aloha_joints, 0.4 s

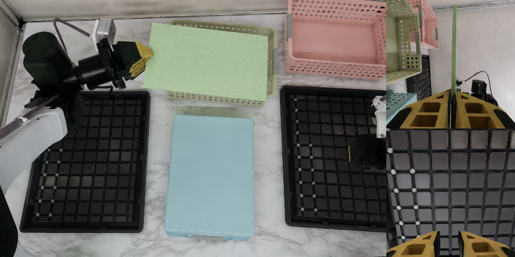R joints -3 79 63 -64 0 -1, 263 -322 130, 16 -1 -99, -6 -100 0, 18. L joints -3 112 67 38 66 -78, 468 121 220, 34 -94 -4, -7 -7 100, 3. Camera 145 32 694, 32 0 -95, -3 -100 -1
[-0.045, 1.961, 1.173, 0.667, 1.158, -1.369, 0.03, -0.049, 1.383, 1.097, -1.125, -0.006, -0.012, 0.19]

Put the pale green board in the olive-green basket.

[-0.031, 2.150, 1.514, 0.248, 1.148, -1.142, 0.00, -0.049, 1.383, 1.097, -1.125, -0.006, -0.012, 0.19]
